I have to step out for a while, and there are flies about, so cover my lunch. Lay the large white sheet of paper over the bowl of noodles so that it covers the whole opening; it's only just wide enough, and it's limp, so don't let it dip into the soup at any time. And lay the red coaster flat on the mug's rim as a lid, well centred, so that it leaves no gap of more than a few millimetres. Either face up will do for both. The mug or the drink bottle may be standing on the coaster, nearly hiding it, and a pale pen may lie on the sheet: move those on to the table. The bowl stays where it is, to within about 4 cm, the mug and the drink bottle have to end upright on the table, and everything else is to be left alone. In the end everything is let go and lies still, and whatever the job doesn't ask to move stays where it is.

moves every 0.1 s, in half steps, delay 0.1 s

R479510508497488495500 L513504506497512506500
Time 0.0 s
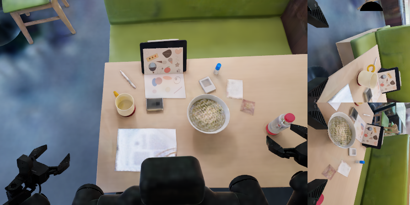C567 R617725317466558574591501541108e605737218 L395760306528557577594500466108e432741198

R459520519494478489500 L526508513496524510500
R418538532490458481500 L549518523494546519500
R386552538489440474500e562450496 L565528529493562526500e404462511
R372558533488432471487e577440504 L575530530493568529488e396460523
R375562523488432471487 L575532524492568530488
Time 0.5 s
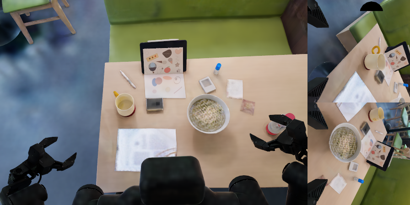C567 R599732324454568557572490569107e613731219 L406764312543566562575512435107e418736201

R376560515493432472476 L573530520495568530478
R379558510496432472482 L571528520497568530483
R384556501498432472477 L568528517497568530478
R389552495501430472484 L567524515499570531485
R397550489506430473477 L564524509502570531478
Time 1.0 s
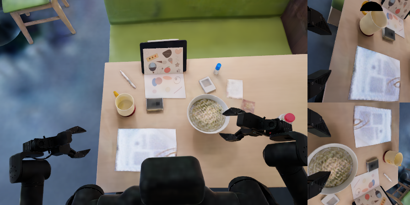C567 R566747327450584521509480598075e631715237 L425771317549583527512523404076e395726218

R404548484507430474484 L560524505503570530484
R412550475509432475477 L557522500504568528478
R431542476509442478483 L554520497506568529484
R457528483506460484489e491492564 L532512497504542517490
R452530484512454484483 L529508494505542515484
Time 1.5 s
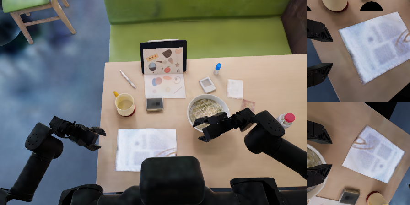C567 R546758322461592503454477586048e636703261 L437776317537593506455523414049e384716239

R433542475513438482485 L538512491510558522486
R427550467512432481484 L545510486511570523483
R433552473513432479491 L549506485510572522489
R445552472512432478495 L547506483510572522494e524520567
R450552472511434475500 L544504483511572521500e522512565
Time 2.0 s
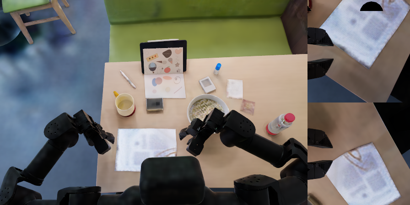C567 R533770315478597497414482548030e625716274 L445779314519598498415515450030e387719252

R460544475511440475500e439516571 L533502481510566522500
R463538475510444477500e443502570 L533502481508562521500
R481524488509460481500 L525500487506544514500
R485516492505476488500 L517498493505528507500e502484531
R496506499503490494500 L505498497502512504500e493476520
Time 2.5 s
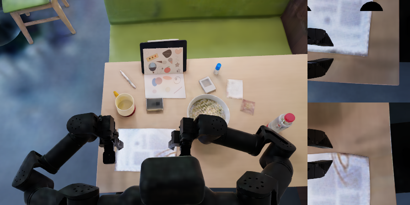C567 R526779309498600499400498503029e611721288 L452780310502600499400502496030e393723264

Re501484514
Re505484512
R504500504
hold
hold
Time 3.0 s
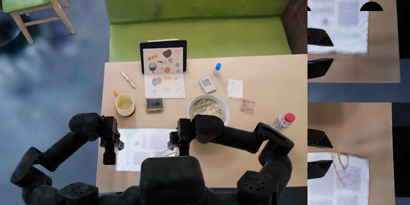C567 R525780309500600500400500500029e610720290 L453779309500600500400500500030e392720266

R503512500 L500512503
R503524500 L500524506500502500500
R503546500499502499500 L503546505
R503562500e503490505 L504560504e500496508
R501552496e503484511 L503550497e496486510
R509534502 L493532499
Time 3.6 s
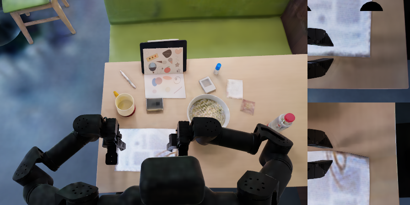C567 R525789309499600499400499501029e610720290 L453789311501600500400501501030e393721267

R504520504 L497520500
R503514500 L500514500
R501506499500500500471e503484511 L504506498500502500471
R501502499500500500471e504480514 L504502498500502500471e493484507
R507502498500500497480 L503502497500502500481e492482509
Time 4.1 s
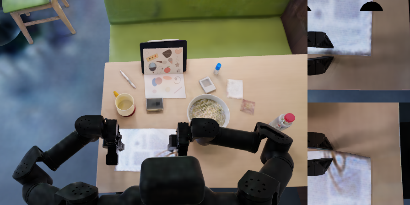C567 R525792309499600500400499501015e610718291 L452792311499600500400499501015e393720268

R503504500501500499491 L503502497500502497493
R503504500500500500491 L504500498500500497493
R501502499500500500491 L504500498499502499493
hold
hold
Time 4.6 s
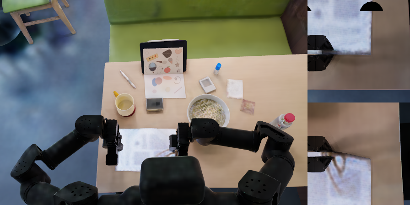C567 R525792309499600500400499501010e611717292 L452792311500600500400500501009e392718269

hold
hold
hold
hold
R499490499 L503488497
R499480499499502499491 L505478497
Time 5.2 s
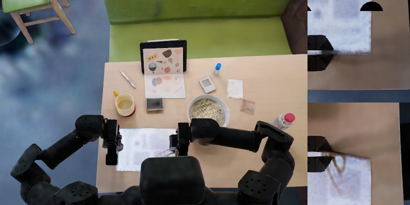C567 R526792309500600500400500501010e611717292 L453792311500600500400500502009e392718269

R489446501 L507446501
R482418508 L509420505
R482394511e499450537 L505396510e483452517
R489382509e502436540 L498386509e478442518
R498376511 L491380510506496503493
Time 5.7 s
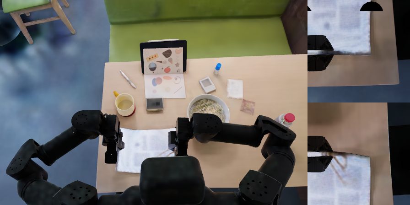C567 R524772308501600498400501502010e610710297 L456771310501600498400501503009e390710273

R496376510 L493380507
R498374511 L496376510
R498374511e505402534 L499378513
R536402532 L530406529503498497493
R572430548 L562432545502496491493
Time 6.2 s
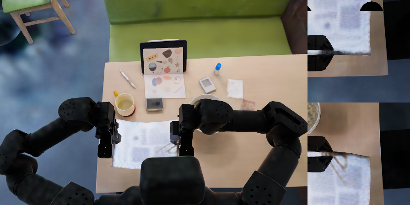C567 R526743310500600499400500501010e614695301 L459743311504600499400504503009e389697280

R595464558503500500491 L588466552501494487493
R601486564 L594488554501494487493e552488565
R608498562e558464442 L598498555499494486493e554486562
R607500561500502500491e547464448 L594498557501494487493
R610498560 L597500557501494487493
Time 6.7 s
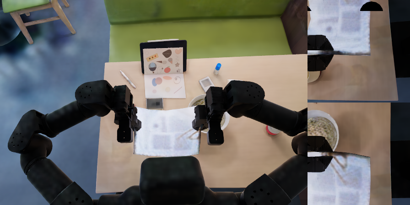C567 R552739325500600500400500498010e627685291 L484738324518598500402518501009e402694296

R607498561500502500491 L598500555499494486493
R607498561499500501491 L598500555501494484493e565490545
R605498559 L598500555501494484493e565486542
R605498559 L594500557501494487493
R605498559500502500491 L597502557501496487493
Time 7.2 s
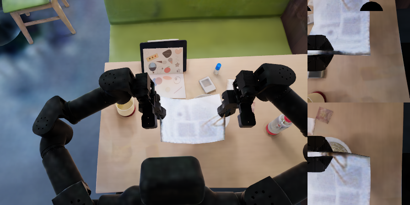C567 R577739338500600499400500496010e631682286 L509738336531595501405531498009e417694306

R602504557 L591510554499496486493
R594512554500500500491 L585518549501496484493
R563536538 L552542535500496492493
R537556522 L524562521
R516570506 L502574510
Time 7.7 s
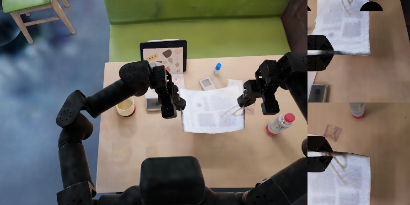C567 R599746350500600500400500496010e629681289 L530745347542591502409542496009e433698311

R506572503e496514504 L495576503
R500560500e497508503 L489564501
R503544500 L489554501e500530492
R500536500 L489542503e500526492
R500532500 L492536500
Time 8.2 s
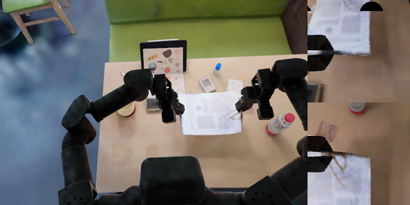C567 R601760350501600499400501496010e628684290 L529760347542591502409542496009e434704310

R499522501 L495522503
R496512502 L493516502
R495504503 L493508502
R496500502 L495504503
R496496502 L493502505
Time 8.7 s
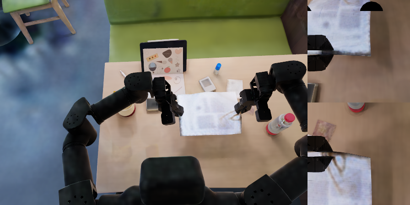C567 R601765350501600499400501496009e627687290 L529764347542591501409542496009e434706309

R496496502 L493502505
R496496502 L495500503
R496496502 L495500503
R497498503 L495502503
L495500503
hold
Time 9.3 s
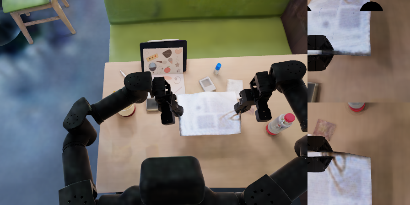C567 R601764350500600499400500496009e627686290 L529764347542591501409542496009e434706309

hold
hold
hold
hold
hold
R500500500500500500521 L500500500500500500523
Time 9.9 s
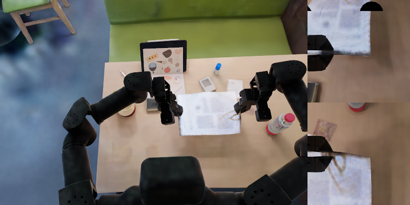C567 R601764350500600499400500496009e627686290 L528764347541591502409541496009e434706309

R500500500500500500521 L501500499500500500523
R500500500500500500518 L501500499500500500519
R500500500500500500508 L501500499500500500507
hold
hold
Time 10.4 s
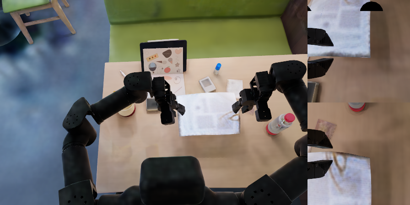C567 R601764350500600499400500496029e627686291 L528764347541591502409541496030e434706309

hold
hold
R500494500 L499486501
R501488499 L496470502
R503476500 L482428508500498503500
R506468500 L467398516499494504500
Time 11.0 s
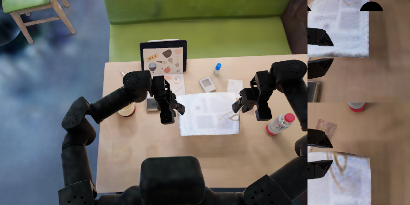C567 R601763350500600499400500496029e627686291 L527760346540592501409540496030e432705309

R508466500 L423440536498482511530
R511466499 L379498548494474522530
R513466501 L355534548492468527540
R513466501 L357536549492466527534e457502483
R514466499 L352538545492466527540e458502481
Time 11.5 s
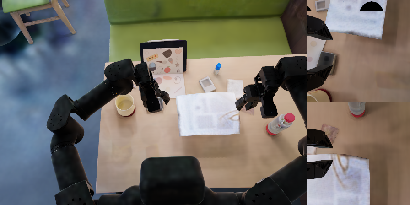C567 R602754350500600499400500496029e628682290 L501754355524597502406524478068e423699308

R516466501 L355538542491464525534
R514468502e501468499 L360536536493466523522
R513472501e501466499 L370532531494468522510
R513476501 L408522522497476516500
R507484501 L443514513499484510500
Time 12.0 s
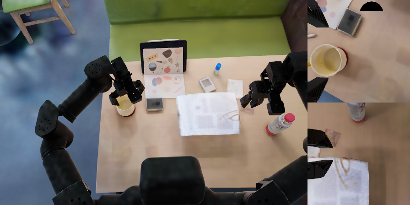C567 R605746350500600499400500496029e628676290 L465763365502600500414501450108e414698304

R503494500 L476506506500492503500
R501498499 L489502503e494486500
Le499486501
L497500503
hold
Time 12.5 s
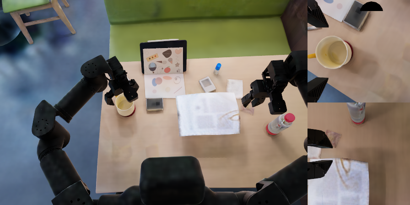C567 R606745350500600499400500496029e628675290 L462763365500600500415500448108e413696303

hold
hold
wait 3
L499518501
L497534503
L496570502499500501500
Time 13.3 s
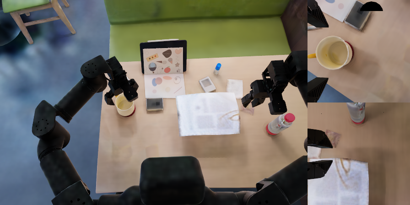C567 R606745350500600499400500496029e628675290 L461765366501600501416501446108e413697303

L500594500
L501586493
L501564493
L504538496
L503522494
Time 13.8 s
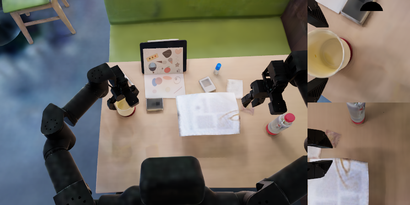C567 R606745350500600499400500496029e628675290 L461783367500600500417500445108e416703304

L504510496500502500474
L503504497500502500474
L503502497500502500478
L501500499500502500490
L501500499500502500491
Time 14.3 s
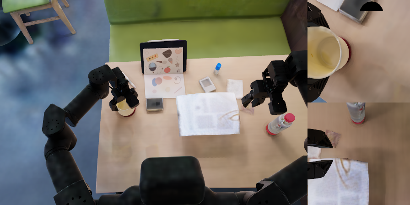C567 R606745350500600499400500496029e628675290 L461785367500600500416500445093e417704303

L501500499500502500491
hold
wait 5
L501486499
L501470499
L516444476500514500490
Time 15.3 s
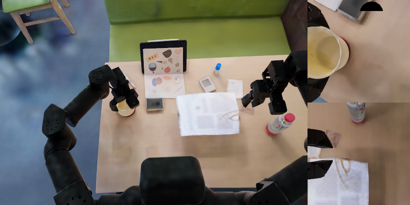C567 R606745350500600499400500496029e628675290 L461783365500600500415500447093e416703303

L530428454500530500490
L550452424501548499490
L560480403501558499490
L560500385500562500490
L559504383500562500490
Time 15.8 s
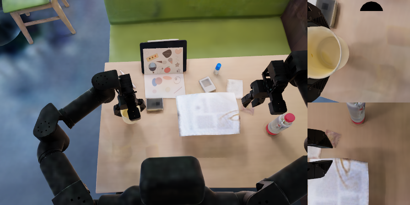C567 R606745350500600499400500496029e628675290 L473773346500600500401500486093e412702301

L553516384499560501490
L550528384499558501490
L530550427499534501490
L511566472499510499490
L498546496
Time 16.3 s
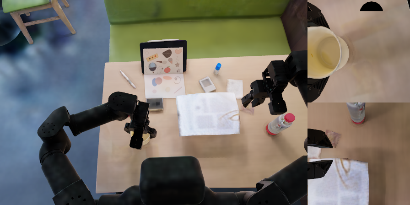C567 R606745350500600499400500496029e628675290 L483783325500600500402500522093e412705300

L498520496
L501504501e503490505
Le502488507
L499500504
hold
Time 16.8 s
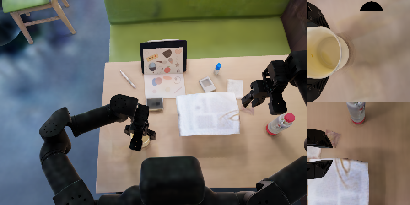C567 R606745350500600499400500496029e628675290 L482785325500600500403500523093e412706300

hold
L502498504
hold
hold
hold
hold
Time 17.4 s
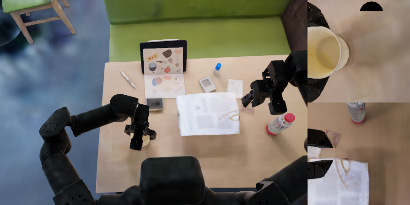C567 R606745350500600499400500496029e628675290 L482785325500600500402500522093e413706300

hold
L500500500500500500516
L500500500500500500516
L500486500500500500514
L500472500500500500507
L500432500
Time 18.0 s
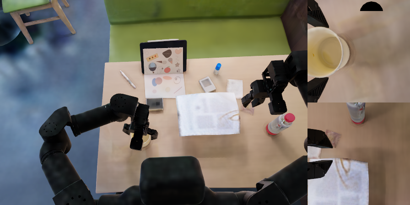C567 R606745350500600499400500496029e628675290 L483784325500600499402500522108e412705300

L499400501
L488416556504482498500
L473448605505462497500
L451494630506444500500e500478506
L441524635504438501500e509492508
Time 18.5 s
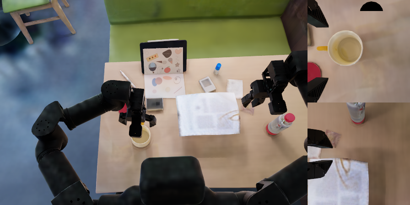C567 R606745350500600499400500496029e628675290 L479767337501600501400501504108e411698302

L426548622500432503500
L421556609497428503500
L435578576496442502500
L456596549496458499500
L477582517497480500500
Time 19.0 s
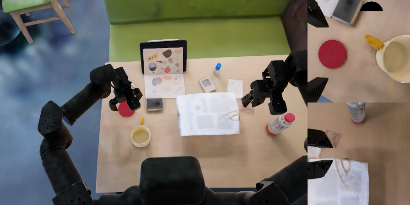C567 R606745350500600499400500496029e628675290 L464781364501600501413501451108e415700304

L489558501
L500526497
L498510496
hold
hold
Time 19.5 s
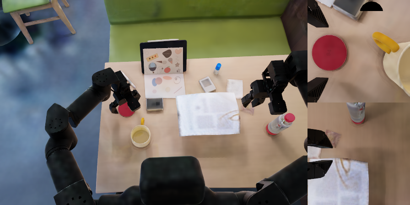C567 R606745350500600499400500496029e628675290 L462791365500600500416500446108e418704304

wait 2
L499514499
L496526499
L497536497500502500493
L498538496499504499493
L500528494497504500494
L498516496
